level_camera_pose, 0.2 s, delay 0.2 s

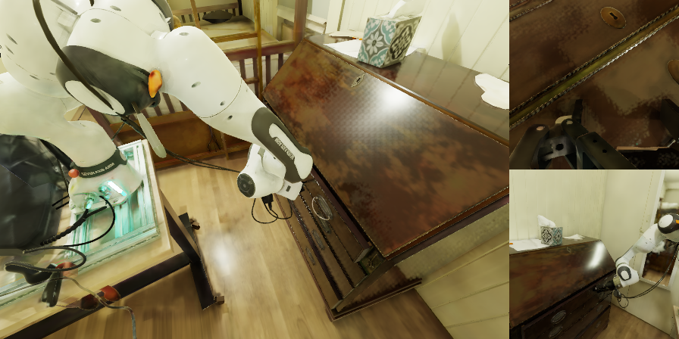R 144 614 559, 58 55 60, -23 -59 77, 75. Camera 667, -5 72 69, 100 8 0
R536653390558555560477441577075

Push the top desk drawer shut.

R543654392558555560477440577075
